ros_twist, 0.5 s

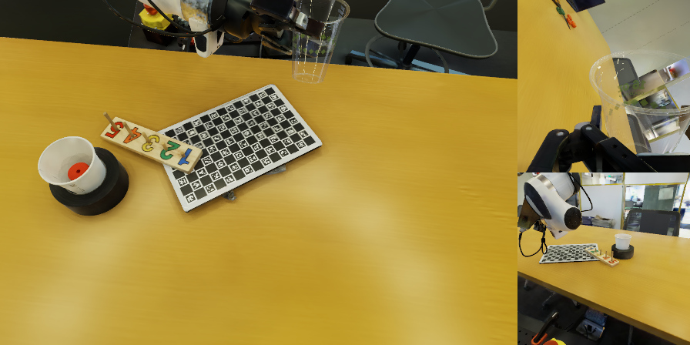R 500 196 209, 42 91 -8, 47 -14 87, 72. Camera 894 95 543, -44 1 -90, 1 100 1

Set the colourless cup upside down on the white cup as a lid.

twist: {linear: {x: 0.085, y: -0.218, z: 0.078}, angular: {x: -0.28, y: -0.99, z: -0.04}}
gripper: {position: 0.072}
